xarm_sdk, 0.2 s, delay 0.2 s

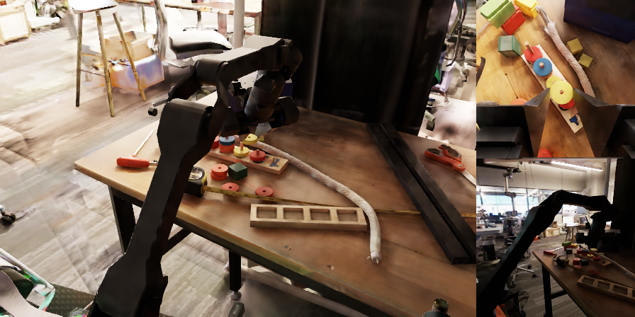R 509 52 66, 28 38 -88, 79 -61 -1, 33. Camera -299 -334 519, 77 40 -50, 46 -89 0
arm.set_servo_cartesian([509.3, 52.4, 66.0, -179.7, -28.1, 52.2])
arm.set_gripper_position(325)

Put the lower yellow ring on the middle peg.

arm.set_servo_cartesian([509.4, 59.3, 64.5, -179.6, -28.4, 52.0])
arm.set_gripper_position(254)
